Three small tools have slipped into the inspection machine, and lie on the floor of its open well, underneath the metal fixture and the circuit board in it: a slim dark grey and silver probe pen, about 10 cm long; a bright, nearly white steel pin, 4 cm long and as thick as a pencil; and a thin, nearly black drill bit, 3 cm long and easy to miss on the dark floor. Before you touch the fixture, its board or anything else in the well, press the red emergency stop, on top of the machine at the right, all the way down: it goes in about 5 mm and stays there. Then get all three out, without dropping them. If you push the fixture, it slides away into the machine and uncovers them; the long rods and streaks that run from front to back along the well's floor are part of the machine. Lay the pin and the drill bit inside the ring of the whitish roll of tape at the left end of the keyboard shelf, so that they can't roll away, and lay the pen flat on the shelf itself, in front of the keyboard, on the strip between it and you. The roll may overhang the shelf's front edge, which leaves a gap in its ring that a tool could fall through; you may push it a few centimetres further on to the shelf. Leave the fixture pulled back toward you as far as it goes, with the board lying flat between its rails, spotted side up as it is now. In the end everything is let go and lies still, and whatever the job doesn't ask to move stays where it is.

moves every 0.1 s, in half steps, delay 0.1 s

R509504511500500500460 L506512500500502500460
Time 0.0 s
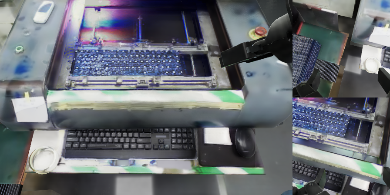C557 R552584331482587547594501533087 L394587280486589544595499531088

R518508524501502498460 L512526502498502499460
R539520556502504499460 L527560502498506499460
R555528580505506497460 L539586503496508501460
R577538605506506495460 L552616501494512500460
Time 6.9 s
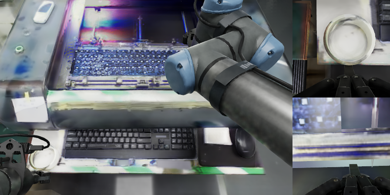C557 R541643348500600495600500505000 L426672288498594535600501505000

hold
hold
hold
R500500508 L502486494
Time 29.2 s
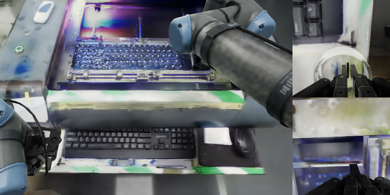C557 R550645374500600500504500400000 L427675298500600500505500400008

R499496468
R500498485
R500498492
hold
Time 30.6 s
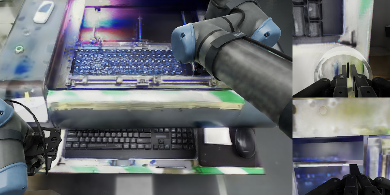C557 R550644370500600500504500400000 L427675298500600500505500400008

R500498494
R500498494
R500498494
R500498492
R500498492
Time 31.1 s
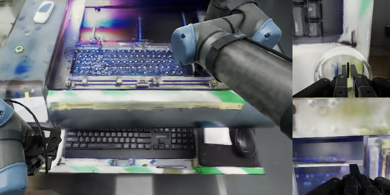C557 R550644369500600501504501400000 L427675298500600500505500400008

R500500500
hold
R501496496
R500494500
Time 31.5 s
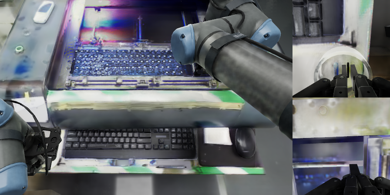C557 R550645369500600500504500400000 L427675298500600500505500400008

R500494500
R500486508 L500486500
R499478516 L501472498
R499452518 L499436496502500501540
R498438512 L498412493502500501540
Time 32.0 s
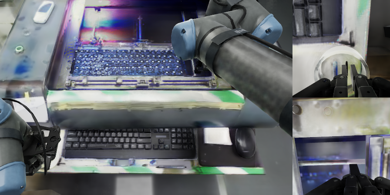C557 R550641371500600500504500400000 L427670298501600500505500400010

R500406487502500501540 L499386475502500501540
R502388467502500501540 L500378458500500500540
R502384444502500501540 L501382448502500501540
R503396436500500500540 L500392452502500501540
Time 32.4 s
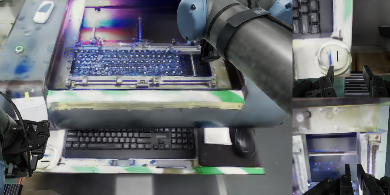C557 R550623366500600501504501400025 L427649291501600500505500400059

R502426446502500501540 L500422465502500501528
R500448465502500501540 L501444477500500500516
R500478485500500500539 L500476492
R500490494500500500527 L499488498
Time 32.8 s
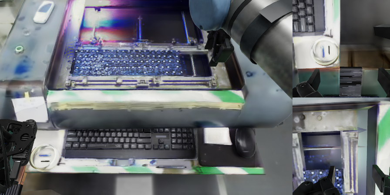C557 R551613359500600501504501400072 L428638286501600500505500400087

R500496500500500500515
hold
hold
hold
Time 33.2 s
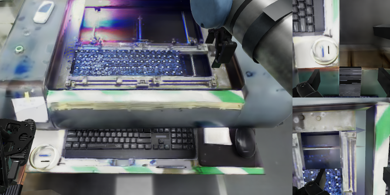C557 R551612359500600501504501400087 L428638286501600500505500400087

hold
hold
hold
hold
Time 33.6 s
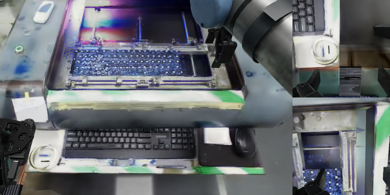C557 R551612359500600501504501400087 L428638286501600500505500400087

hold
hold
hold
hold
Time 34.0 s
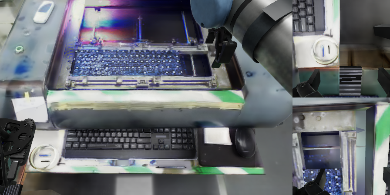C557 R551612359500600501504501400087 L428638286500600500505500400087

hold
hold
hold
hold
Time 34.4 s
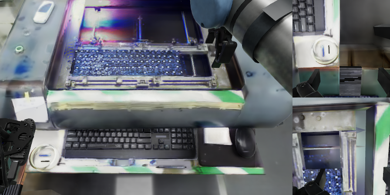C557 R551612359500600501504501400087 L428638286500600500505500400087

done
